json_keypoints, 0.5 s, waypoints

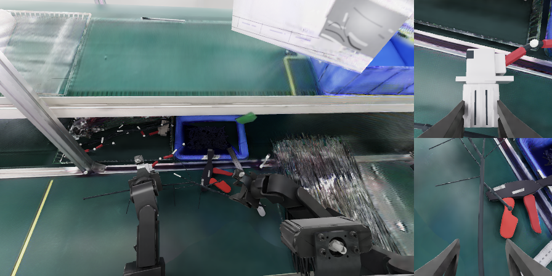R 310 1 158, 26 59 -77, 91 -41 -1, 51. L 391 323 115, 62 17 -77, 26 -97 0, 32. Camera 69 159 814, 59 -9 -80, -8 -100 6
{"right": {"points": [278.8, -69.2, 249.9, 277.9, 15.7, 158.0, 342.2, -13.5, 157.6]}, "left": {"points": [316.6, 303.1, 207.0, 397.4, 298.4, 114.6, 383.8, 348.2, 114.7]}}

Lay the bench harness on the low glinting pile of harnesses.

{"right": {"points": [295.0, -23.5, 192.0, 297.7, 58.7, 99.1, 354.9, 32.6, 99.0]}, "left": {"points": [316.8, 302.9, 207.0, 396.8, 301.1, 114.6, 384.8, 345.5, 114.8]}}
